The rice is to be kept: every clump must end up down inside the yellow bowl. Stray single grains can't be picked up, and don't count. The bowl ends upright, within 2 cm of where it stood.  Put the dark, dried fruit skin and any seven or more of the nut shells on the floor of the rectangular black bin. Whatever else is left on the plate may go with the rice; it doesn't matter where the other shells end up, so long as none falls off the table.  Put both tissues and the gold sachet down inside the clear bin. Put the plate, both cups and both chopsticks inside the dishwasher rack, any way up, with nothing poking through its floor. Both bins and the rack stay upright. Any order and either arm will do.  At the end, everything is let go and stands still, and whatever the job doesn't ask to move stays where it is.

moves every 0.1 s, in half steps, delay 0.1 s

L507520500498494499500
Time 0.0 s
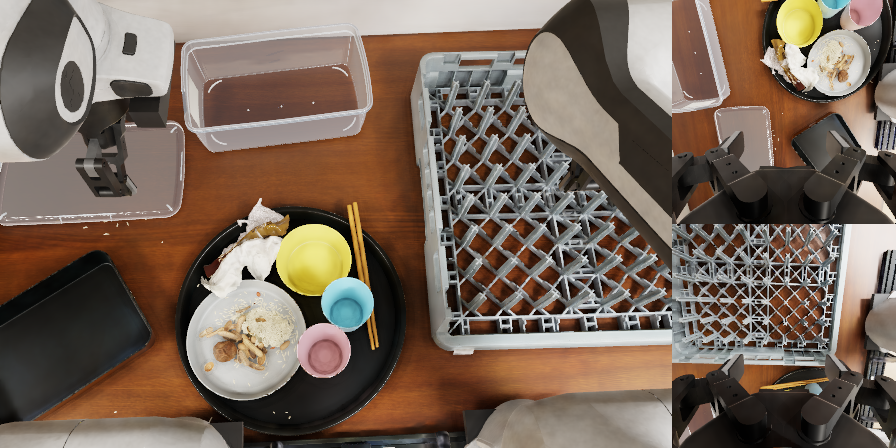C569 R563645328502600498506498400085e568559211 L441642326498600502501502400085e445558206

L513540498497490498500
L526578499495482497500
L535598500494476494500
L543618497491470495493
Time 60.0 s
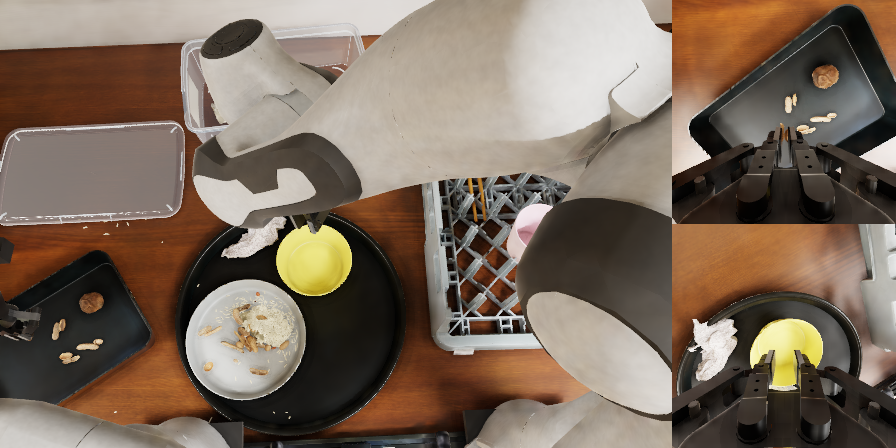C569 R485696325520595478586472458021e541561276 L384702285500600497600500501007e407588183

R387514455498520487500 L478556487
R388514453499520486500 L487576499
R388514453499520486500 L499570506
R387514455499520486500 L498548508
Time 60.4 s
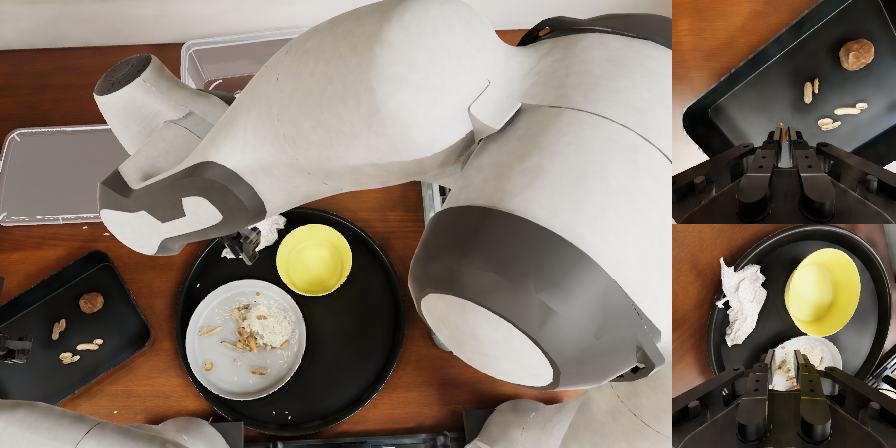C569 R461700314526593473576464446021e528569281 L380713281501600500600499500007e407590182

R405512461498516487500 L495518504501500503516
R420510467498512487500 L499506502502500501516
R447504480500510493500 L500498504502500501515
R461502487500506496500 L501498503500500500507
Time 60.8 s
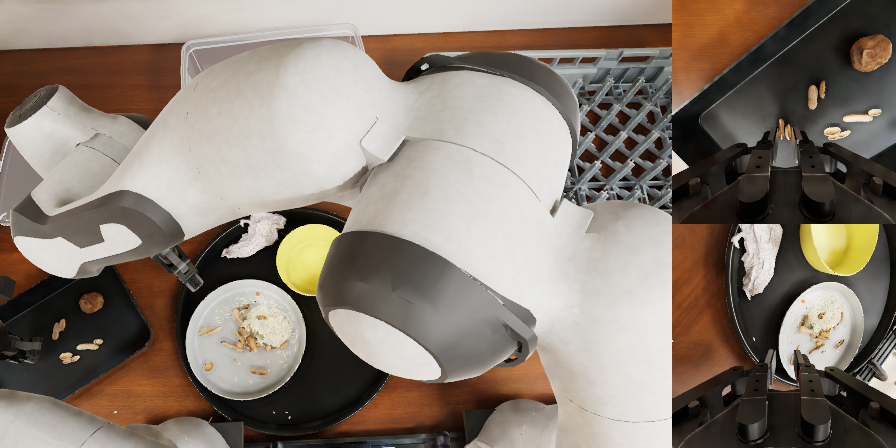C569 R442703306531590470566457438021e516580283 L379718281500600500600500500020e402592184

R485500494 L501484503
R494498499 L501468503
L499444497
L501430491
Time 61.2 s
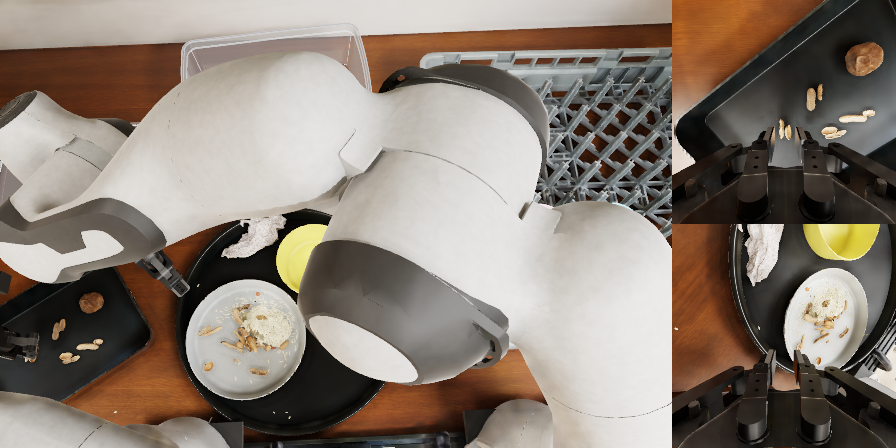C569 R439703305531590470564456437021e513583283 L379714282500600500600500500023e405591183

L502428480
L503436471
L502454476
L503468483
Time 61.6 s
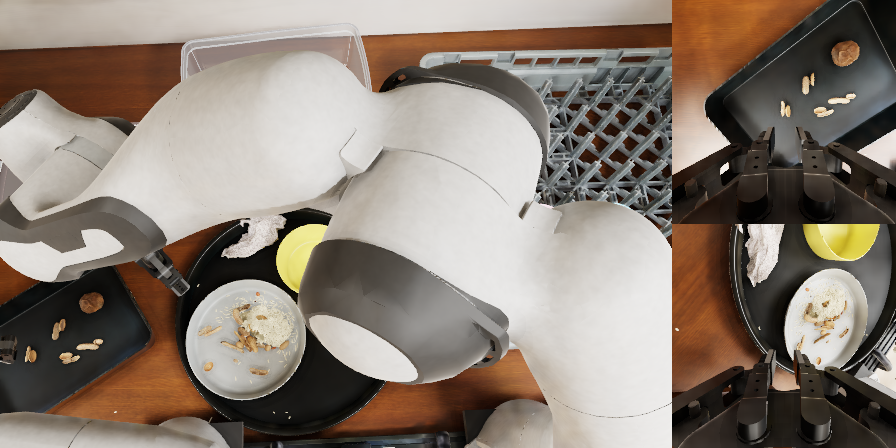C569 R439703305531590470564456437021e513583283 L379700278500600500600500500023e418587178

L503486495
L502494501
hold
hold
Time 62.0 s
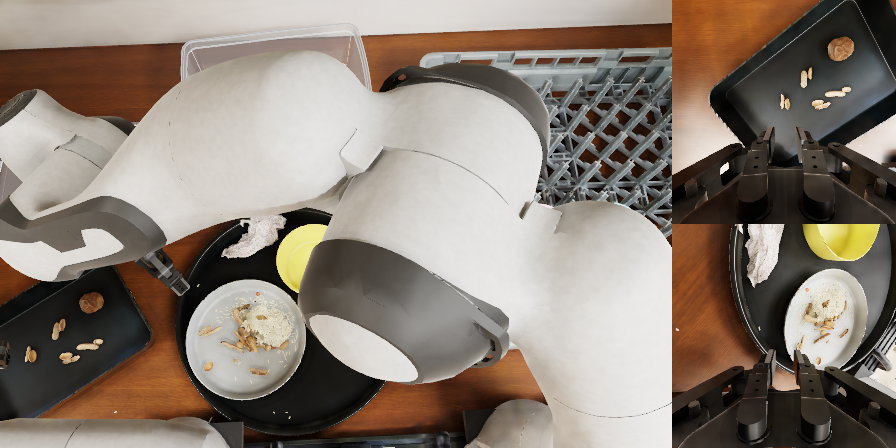C569 R439703305531590470564456437021e513583283 L379698276500600500600500500023e423588176

R511512502
R520524505
R530546504
R534558501
R527556493
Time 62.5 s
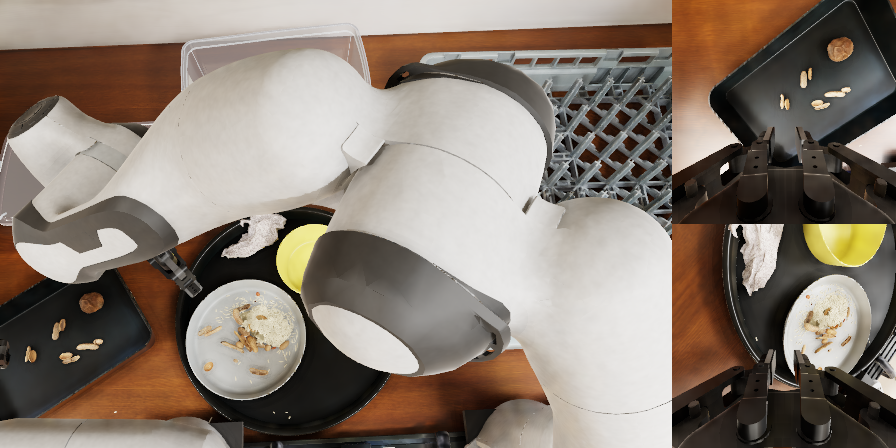C569 R444709305532590469564456437021e514583284 L379698277500600500600500500023e423588176

R518544489
R507526492
R504522493
R501514498500500500479
